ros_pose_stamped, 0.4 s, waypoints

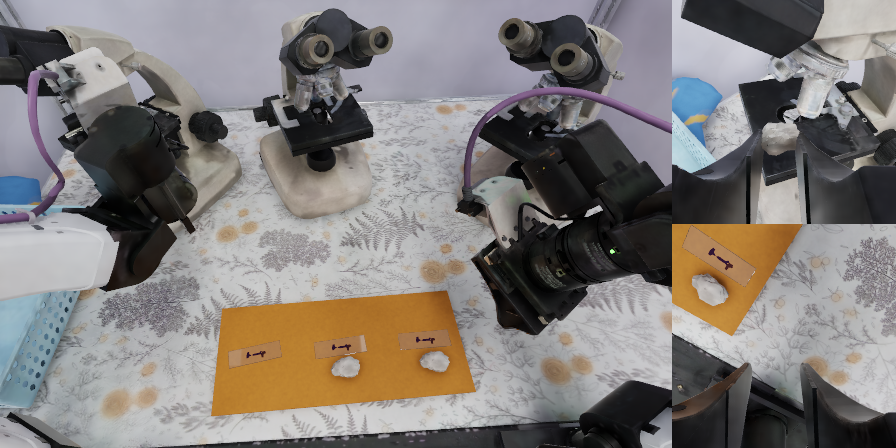R 154 -224 129, 31 22 -93, 59 -81 1, 39. L 385 284 235, 77 64 7, 64 -77 5, 24. Camera -47 -2 571, 61 -2 -79, -5 -100 -1
right_pose: {position: {x: 0.1539, y: -0.2237, z: 0.1290}, orientation: {x: -0.933, y: -0.305, z: -0.184, w: 0.057}}
right_gripper: {position: 0.0388}
left_pose: {position: {x: 0.3845, y: 0.2839, z: 0.2345}, orientation: {x: -0.637, y: -0.248, z: -0.692, w: 0.233}}
left_gripper: {position: 0.0236}

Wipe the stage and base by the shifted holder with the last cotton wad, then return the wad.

right_pose: {position: {x: 0.1539, y: -0.2237, z: 0.1290}, orientation: {x: -0.933, y: -0.305, z: -0.183, w: 0.057}}
right_gripper: {position: 0.0391}
left_pose: {position: {x: 0.3411, y: 0.2580, z: 0.2165}, orientation: {x: -0.607, y: -0.288, z: -0.724, w: 0.158}}
left_gripper: {position: 0.0000}
